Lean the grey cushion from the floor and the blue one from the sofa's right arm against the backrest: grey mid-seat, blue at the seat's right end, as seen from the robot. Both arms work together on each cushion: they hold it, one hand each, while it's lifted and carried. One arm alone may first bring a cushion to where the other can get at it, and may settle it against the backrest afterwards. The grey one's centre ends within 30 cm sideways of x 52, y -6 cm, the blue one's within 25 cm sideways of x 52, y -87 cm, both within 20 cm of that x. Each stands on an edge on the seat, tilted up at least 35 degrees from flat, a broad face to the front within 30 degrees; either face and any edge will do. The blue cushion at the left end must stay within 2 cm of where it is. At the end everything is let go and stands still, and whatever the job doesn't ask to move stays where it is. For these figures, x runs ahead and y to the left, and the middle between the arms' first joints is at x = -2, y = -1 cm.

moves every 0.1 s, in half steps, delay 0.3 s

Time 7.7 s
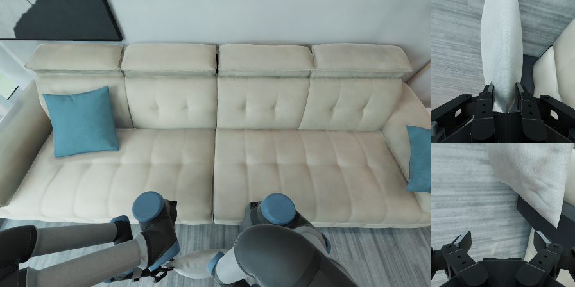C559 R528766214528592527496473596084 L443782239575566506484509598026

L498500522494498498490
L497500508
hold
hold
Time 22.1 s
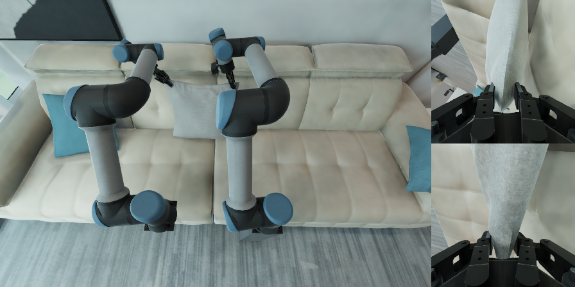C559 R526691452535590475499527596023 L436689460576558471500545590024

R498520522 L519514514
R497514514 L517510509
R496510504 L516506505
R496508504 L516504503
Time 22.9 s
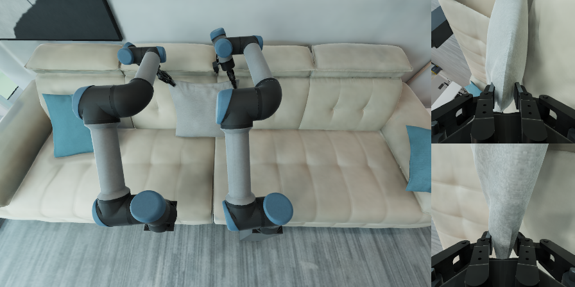C559 R527697464536589472494532595023 L437694466577557473495548587024

R494506499 L514504501
R494506501 L514504501
R494506501 L514504501
R494506499 L514504501
R494506499 L514504501
R494506499 L514504501
R494504501 L514504501
R494504501 L514504501
R494504499500500502540 L514504501498500498540
R494506499500500502540 L514504501498500498540
R494506499500500502540 L514504501498502498540
R494504501500500500540 L512504499498502500540
R498502502500500500539 L506504501498500500540
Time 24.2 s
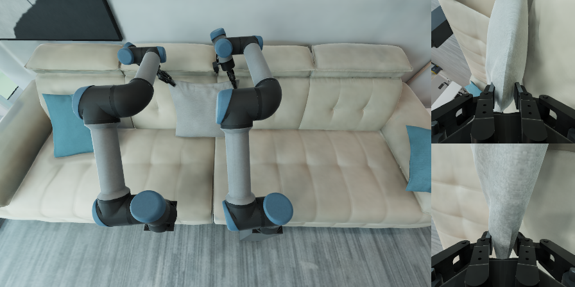C559 R527697464536589472494532594028 L437694467578557473495549587028

R500502500500500500527 L500502500500500500528
R502502500500500500515 L498498500500500500517
L498500500500500500505
hold
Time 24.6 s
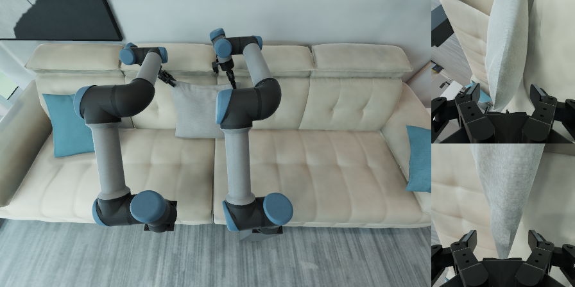C559 R526698464535589472494532595076 L439695467578556472496549587074

hold
hold
hold
hold
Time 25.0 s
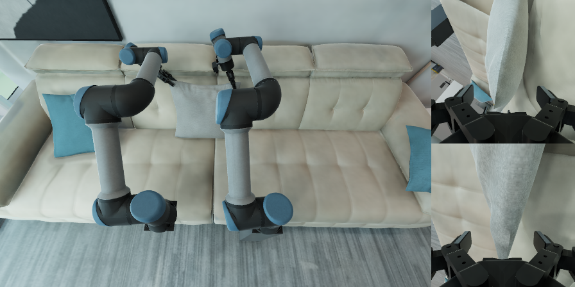C559 R526698464535589472494532595084 L439695467578556472496549587085

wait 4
R500488502 L486488501
R498474504 L472476502502500502500
R483446515 L446462516
R468428525 L432456526
R505420508499510484500 L452424496497506490500
R554422484499520468500 L484402452492512481500
R606444455498530454500 L532402412486518471500
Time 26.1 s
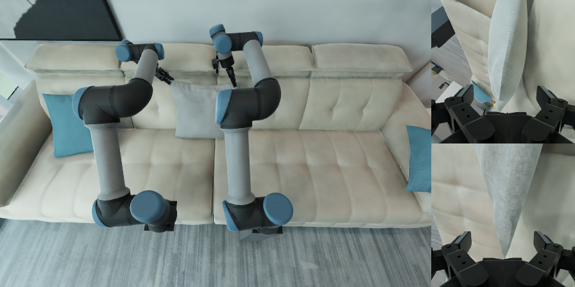C559 R525691465535589472494532595084 L433691468577557472495549587085

R623456448498532450500 L552414402485518467500
R636478437498532448500 L575438400481516464500
R636480437500530448500 L582452405481512464500
R636490431500526450500 L592472413481508466500
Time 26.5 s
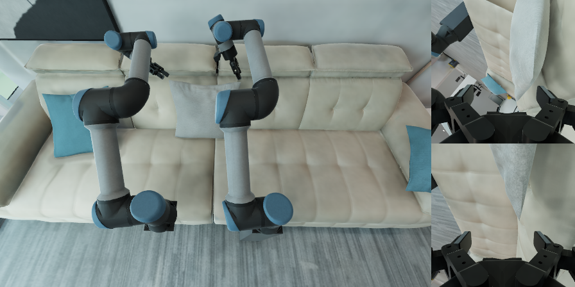C559 R536679462549580466513532594084 L431676459581545463508555583085

R636494431500526450500 L595478420481506468500
R634504429500522450500 L602488430482502472500
R632510431502520450500 L608492437484498475500
R630520431502516452500 L617498448490492479500
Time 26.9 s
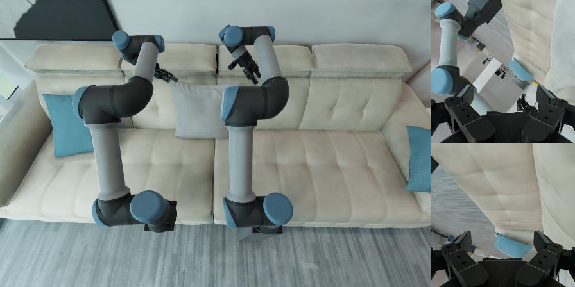C559 R561676450565561454539524589084 L446669442586520452527561574085

R630524431504514454500 L620500456493490483500
R628532431506510454500 L623506464499486490500
R628534431508508456500 L625508470501484492500
R628538433512504459500 L628512477504480496500
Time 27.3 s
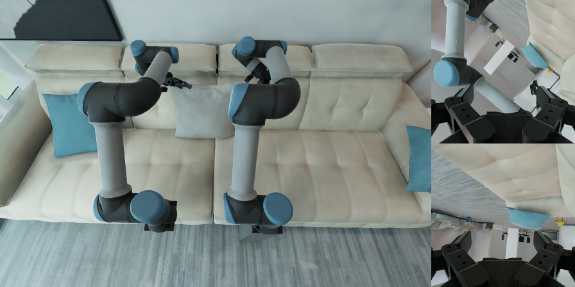C559 R585680438575539446555509583084 L465670432588502453535563569085

R628538433513502461500 L632512483506480499500
R628540435517500463500 L632516487506480502500
R628540437519498463500 L633518491504480502500
R630540439523494466500 L631524491500480504500
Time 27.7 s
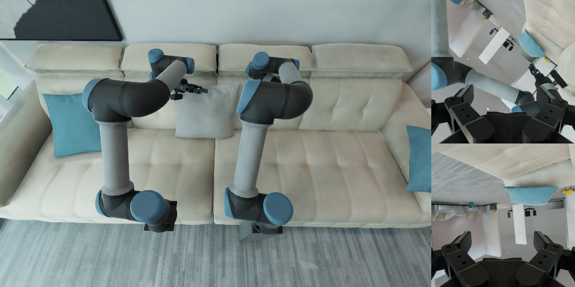C559 R609687425580521444559489580084 L487673427593498463530562573085

R630540439525492466500 L631526491498480504500
R630538437529492466500 L629532489492480505500
R628538437529490466500 L627534489487480507500
R626538434529488466500 L625538489481482508500
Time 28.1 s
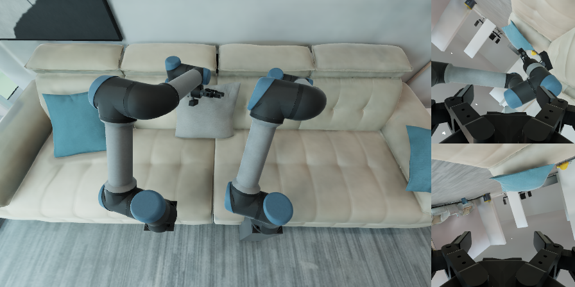C559 R633695414585509448552467579084 L511678426597501476518562576085

R626540434529488466500 L624540486477482508500
R624542430529486468500 L622544484471484508500
R622544428529486468500 L620550482467484509500
R619550424528484472500 L618552480465486509500
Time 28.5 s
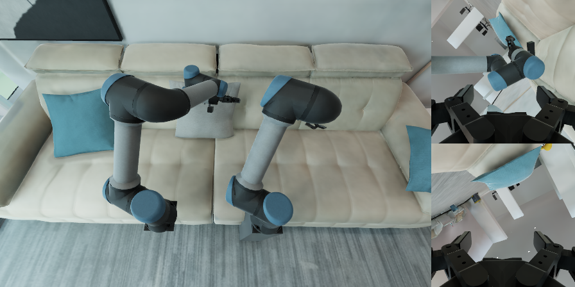C559 R656702402589499454537444574084 L534685424599504488506570572085

R615552421528484474500 L616558478463486511500
R613556417528482478500 L614560476461488511500
R610558415528480480500 L612562475459488511500
R608560413527480484500 L611560473457486508500
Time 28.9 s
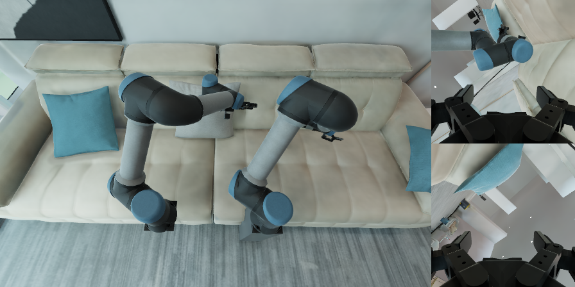C559 R678710389592489462518426564084 L555695421600508497495583556085

R604562412527478488500 L609562473457486508500
R602564410529478490500 L609562471457486508500
R600566408531478493500 L607562471457488508500
R598566406532478497500 L605564467455488508500
